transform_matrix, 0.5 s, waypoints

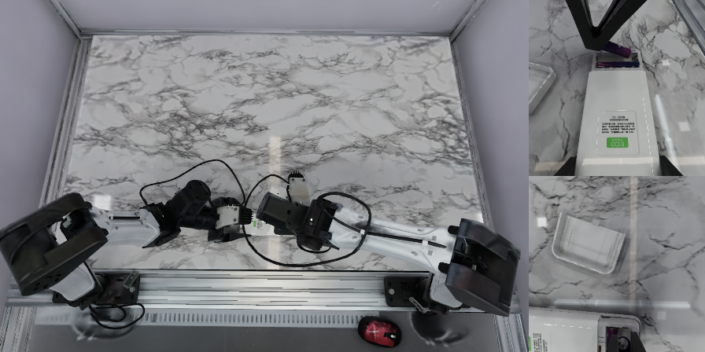R 175 -69 42, 29 12 -95, 1 -99 -12, 9. L 160 41 13, -3 -85 -53, -100 3 0, 55. Camera 20 -7 863, 30 0 -95, 1 -100 0
right matrix: 0.957 0.006 0.289 0.175 -0.029 -0.993 0.116 -0.069 0.287 -0.120 -0.950 0.042; gripper: 0.009
left matrix: -0.015 -0.999 -0.030 0.160 -0.531 0.033 -0.847 0.041 0.847 0.003 -0.531 0.013; gripper: 0.055

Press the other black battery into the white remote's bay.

right matrix: 0.962 0.007 0.272 0.170 -0.021 -0.995 0.101 -0.069 0.271 -0.103 -0.957 0.033; gripper: 0.005
left matrix: -0.016 -0.999 -0.030 0.160 -0.531 0.034 -0.847 0.041 0.847 0.003 -0.532 0.013; gripper: 0.049
